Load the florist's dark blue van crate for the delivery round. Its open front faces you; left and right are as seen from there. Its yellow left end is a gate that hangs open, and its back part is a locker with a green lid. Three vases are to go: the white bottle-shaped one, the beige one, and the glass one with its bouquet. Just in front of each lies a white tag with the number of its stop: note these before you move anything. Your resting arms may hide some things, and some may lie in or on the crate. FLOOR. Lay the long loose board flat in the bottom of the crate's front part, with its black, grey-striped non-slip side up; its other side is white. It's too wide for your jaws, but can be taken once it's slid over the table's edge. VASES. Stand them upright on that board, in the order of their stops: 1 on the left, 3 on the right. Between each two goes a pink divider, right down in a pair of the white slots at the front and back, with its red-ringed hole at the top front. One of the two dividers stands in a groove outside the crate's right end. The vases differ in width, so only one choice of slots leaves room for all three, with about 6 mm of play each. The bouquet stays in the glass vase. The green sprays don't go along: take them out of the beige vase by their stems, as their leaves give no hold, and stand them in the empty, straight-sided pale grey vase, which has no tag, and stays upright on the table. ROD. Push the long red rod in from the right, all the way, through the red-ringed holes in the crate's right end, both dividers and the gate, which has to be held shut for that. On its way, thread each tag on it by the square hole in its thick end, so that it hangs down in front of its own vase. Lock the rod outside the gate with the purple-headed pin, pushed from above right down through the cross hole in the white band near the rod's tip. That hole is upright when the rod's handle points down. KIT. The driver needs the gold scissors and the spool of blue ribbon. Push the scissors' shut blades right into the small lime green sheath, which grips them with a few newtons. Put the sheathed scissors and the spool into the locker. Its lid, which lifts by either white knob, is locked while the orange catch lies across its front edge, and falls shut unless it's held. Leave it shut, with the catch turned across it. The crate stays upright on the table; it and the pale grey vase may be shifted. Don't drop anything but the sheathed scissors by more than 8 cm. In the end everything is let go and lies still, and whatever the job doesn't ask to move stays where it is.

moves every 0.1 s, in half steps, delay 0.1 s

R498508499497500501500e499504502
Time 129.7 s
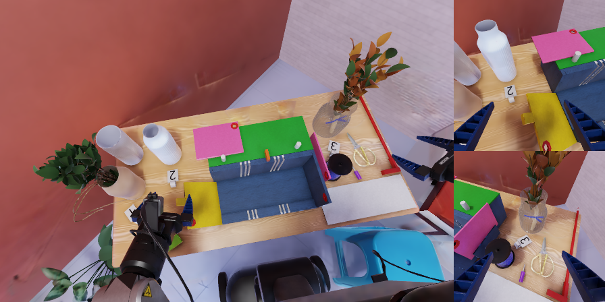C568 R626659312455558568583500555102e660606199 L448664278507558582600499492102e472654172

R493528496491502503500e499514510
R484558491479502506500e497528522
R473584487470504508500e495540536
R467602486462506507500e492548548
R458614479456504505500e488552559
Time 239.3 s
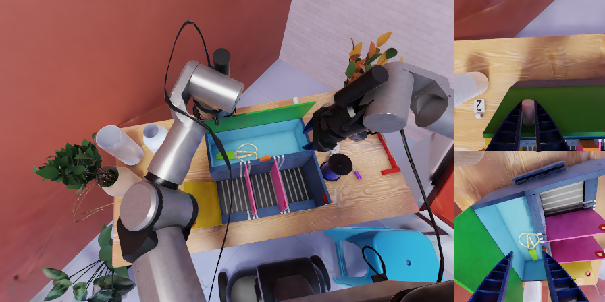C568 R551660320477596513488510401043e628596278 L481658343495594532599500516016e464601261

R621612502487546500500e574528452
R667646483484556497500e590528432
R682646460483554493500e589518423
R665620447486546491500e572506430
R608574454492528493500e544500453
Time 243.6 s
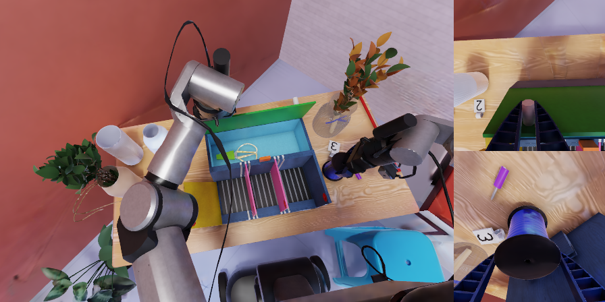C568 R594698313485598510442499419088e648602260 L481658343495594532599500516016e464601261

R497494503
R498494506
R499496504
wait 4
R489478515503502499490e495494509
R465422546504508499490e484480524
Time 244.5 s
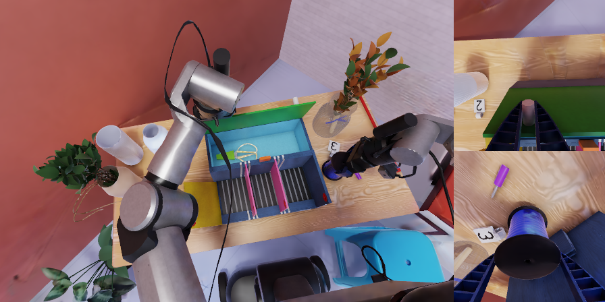C568 R594697313486598510441500419088e648601261 L481658343495594532599500516016e464601261

R436356572510512503490e471464539
R423314579515514505490e468450542
R431322560515512505490e468448536
R452376533511506504490e478464523
R479448512e491484510
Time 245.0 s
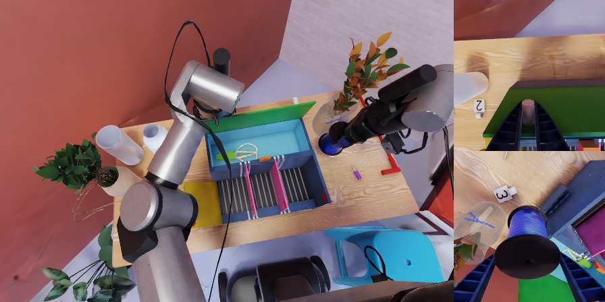C568 R581662327486597520432505427088e642593269 L481658343495594532599500516016e464601261

R494490500
hold
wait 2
R491502501499502502490e492504506
R467504511497510503490e473514521
R435506520495518503490e441526540
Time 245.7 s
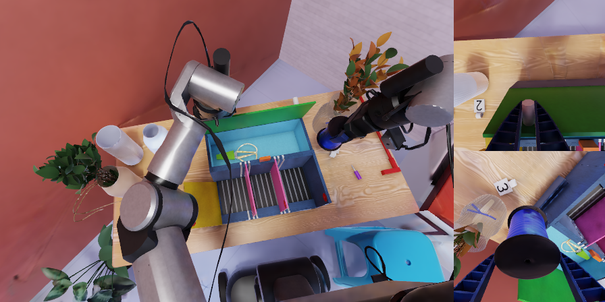C568 R578658329486597521430505429088e638592271 L481658343495594532599500516016e464601261

R407506522493522502490e415532551
R391504514491524503490e398530552
R388502505491524501490e390524543
R395502495492520498490e393518534
R414502488494516498490e411512523
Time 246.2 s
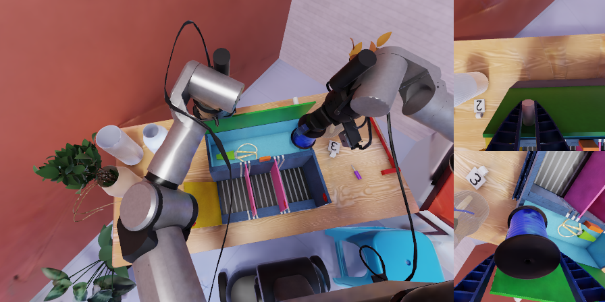C568 R554659332489598517416500446088e618598282 L481658343495594532599500516016e464601261

R447500490496510499490e444506512
R480500496e475502505
hold
hold
hold
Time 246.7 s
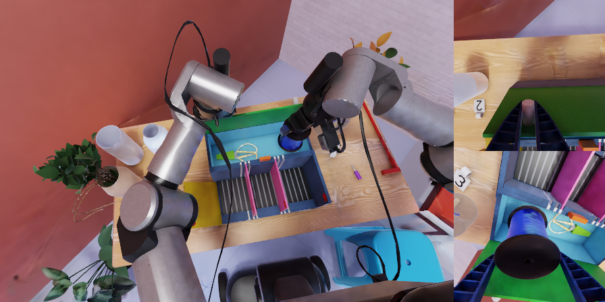C568 R545659330491598515413500451088e607600285 L481658343495594532599500516016e464601261

hold
R498512506
R499522510
R499530510
R500522506
R499524502
R499530504e500498500
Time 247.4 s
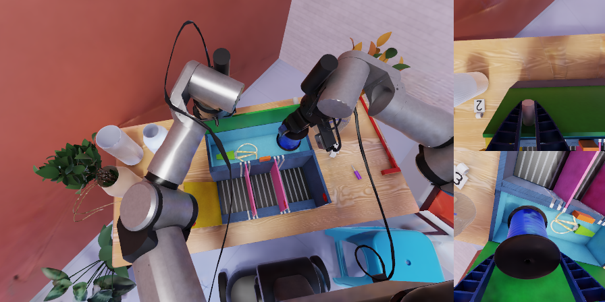C568 R544663333491598516413500451088e606601285 L481658343495594532599500516016e464601261

R501534503e500500500
R505520504
R502520501
R501530498
R503536499
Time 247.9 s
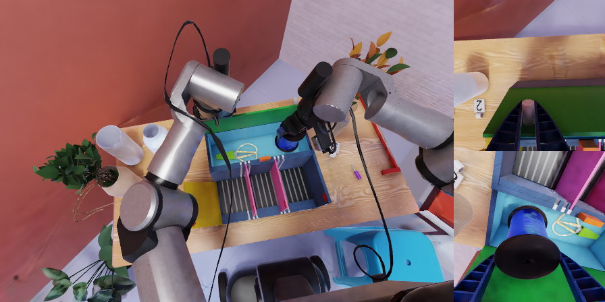C568 R544669334491598516413500451088e605602284 L481658343495594532599500516016e464601261

R503526497
R503524497
R501530498
R501536496
R501526496
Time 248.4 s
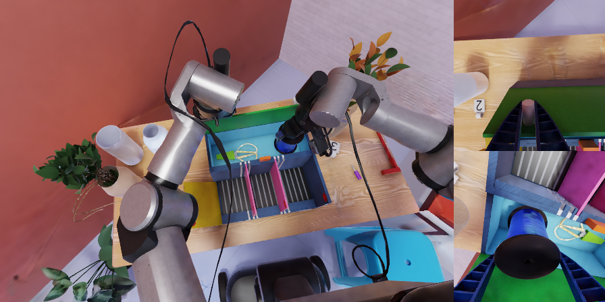C568 R544675334491598516413500451088e605605284 L481658343495594532599500516016e464601261

R501524498
R500528500
R503534497
R503526497
R501526496
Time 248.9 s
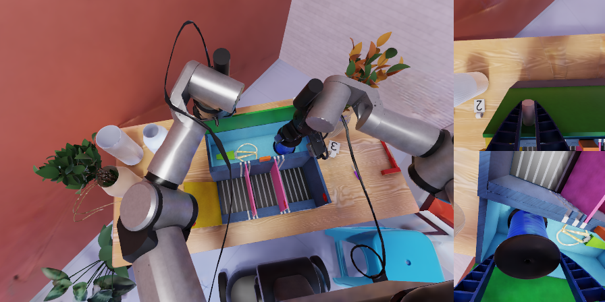C568 R544681334491598516413500451088e605608283 L481658343495594532599500516016e464601261

R501530498
R503534497
R503524497
R501522496
R501524498
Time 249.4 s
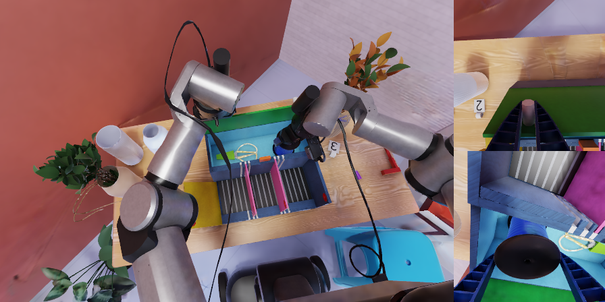C568 R544687334491598516413500451088e604611282 L481658343495594532599500516016e464601261

R501528496
R501524496
R501520496
R503512499501500498514
R503508499500500500511
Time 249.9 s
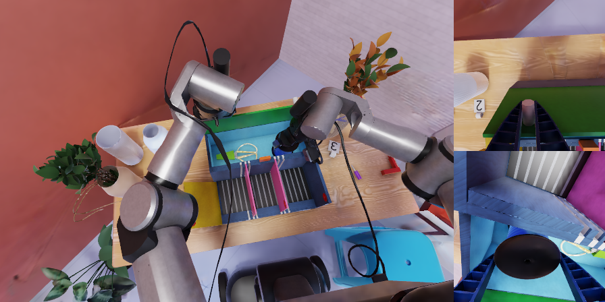C568 R544691334491598516413500451088e603612282 L481658343495594532599500516016e464601261

R501504498498500499508
R501504496
R501504498
R501504496
R501492496
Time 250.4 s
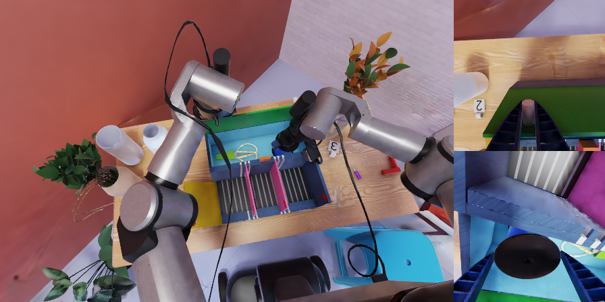C568 R544692334492598515413500451098e603612282 L481658343495594532599500516016e464601261

R501478498
R499476502
R499474504
R500472500
R499472502
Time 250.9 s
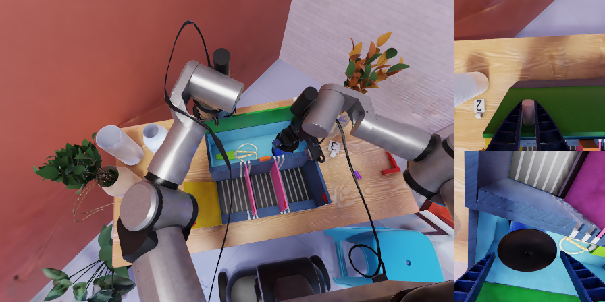C568 R545688333492599515413500451098e604611282 L481658343495594532599500516016e464601261

R497484501
R499494502
hold
hold
R476486490503496503500e497498501
R425456466509488511500e491496501
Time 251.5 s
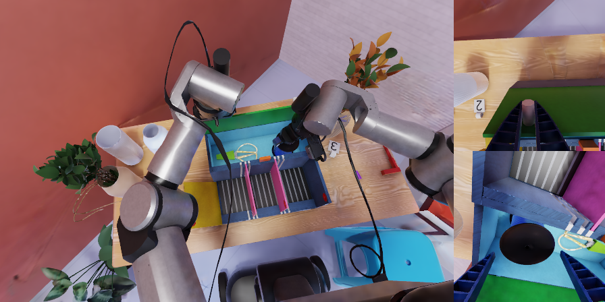C568 R544685333491598515413500451098e604609283 L481658343495594532599500516016e464601261

R387432444514482517500e484494503
R403440447512484514500e484494503
R456472474506492506500e491498501
R491494495
hold
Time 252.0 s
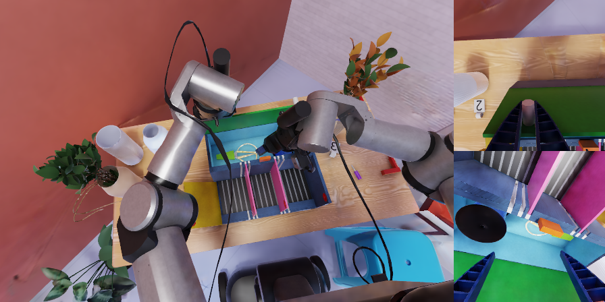C568 R526674324481596522418496443098e602608283 L481658343495594532599500516016e464601261

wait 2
R491506481501498498500e496506499
R475516440503492497500e491516495
R459522403505484497500e488526492
R466518414504484499500e490524493
R484510457502492501500e495512496
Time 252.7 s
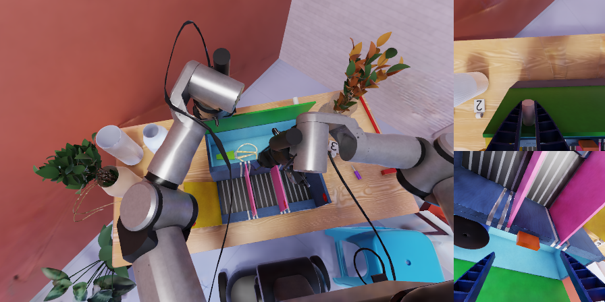C568 R521676312481595524421499439098e600611282 L481658343495594532599500516016e464601261

R499504489
hold
hold
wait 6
R500502500500500500460 L502500492504500499500
R500502500500500500460 L503500484510500501500
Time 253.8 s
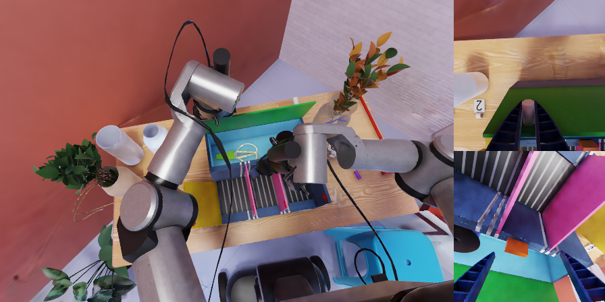C568 R520677309480595524422500437091e600613282 L481658343495594533599500516016e463601260

R500500500500500500460 L502502480512500502500
R497500501500500500460 L502504480512502502500
R497500501500500500460e496518492 L503504478512502502500
R500500500500500500463e494522492 L503506478510500501500
R499500497497500501479 L505506478510500503500
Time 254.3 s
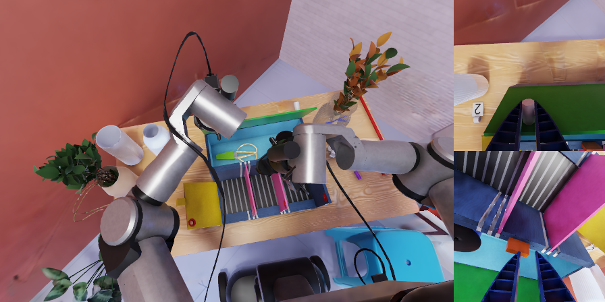C568 R520677309480595524422500437013e599614281 L482658339493590544599500517016e453606255

L505508478510500503500
R499498504 L505510476510502501500
L505512476510502501500
L505514476510500503500
Re496516492 L506514475508500502500
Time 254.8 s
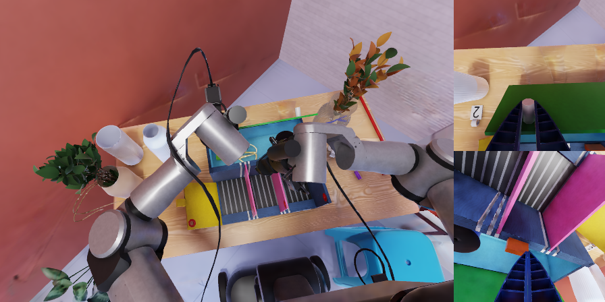C568 R519677309480595524423499437000e599615281 L482659334491584553599500517016e447610249

Re496516492 L506516475508502500500
L506518475508502500500
L506520475508502502500
L506520475508500502500
L506522475508500502500
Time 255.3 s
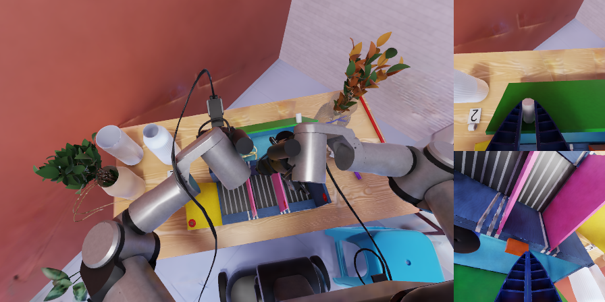C568 R520677309480595523423499437000e599617280 L483661330490578562599500517016e442614244

L506524475508502502500
L506526475508502500500
L506528475506500500500
L506530475506500502500
L506532473506500502500
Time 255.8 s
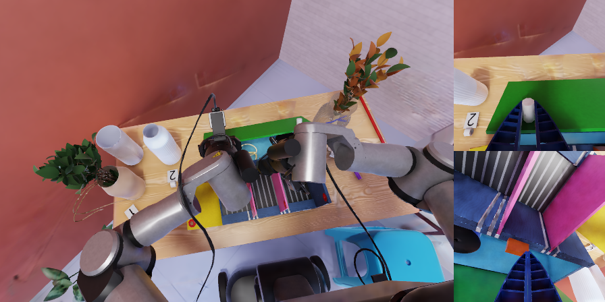C568 R520677309480595523423499437000e599617280 L484663326489570571599499517016e440618239

L506534473506500502500
L506536473506500502500
L506538473504502501500
L506540473504502501500
L506542475504500501500
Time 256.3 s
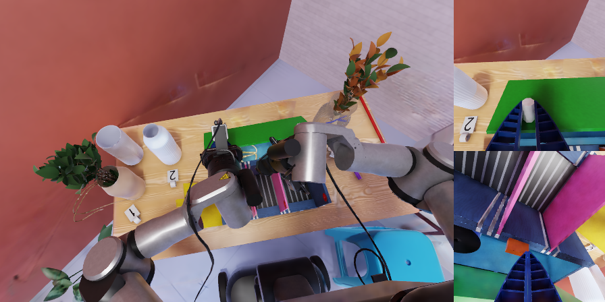C568 R520677309480595523423499437000e599617280 L484665323487561578599500516016e439622234

L506544475504500501500
L506546475504500501500
Re497510495 L506546475504500501500
Re497510495 L505544476504500499500
L504544480504500499500
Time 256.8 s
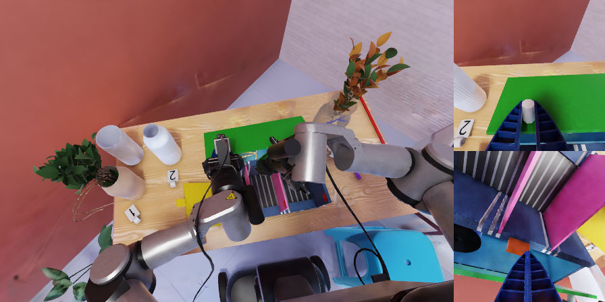C568 R520677309480595524423500437000e599618280 L485670320486552584599500516016e439628229

L504544480504500501500
L503544482504500501500
L503544482506500502500
L503544484508500502500
L505546485508500502500
